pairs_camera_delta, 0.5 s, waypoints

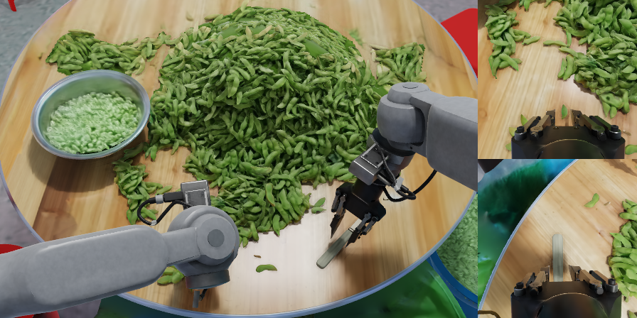R 194 153 945, -23 75 62, -74 -55 39, 31. L -72 165 939, -7 19 98, 98 -14 10, 23. Camera 885, 0 -58 -81

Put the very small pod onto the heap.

R: position x=+4 y=+4 z=+8 grip=+1 | L: position x=+4 y=+5 z=+9 rotation rx=-0.4 ry=+0.1 rz=+0.0 grip=-1
